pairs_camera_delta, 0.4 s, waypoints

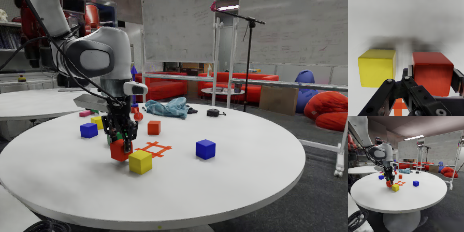R -165 98 667, -1 96 26, -83 -15 54, 51. Camera 322, 0 -96 -26

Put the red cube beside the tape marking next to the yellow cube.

position x=+1 y=+6 z=+10 rotation rx=-0.1 ry=+1.2 rz=+0.3 grip=-40
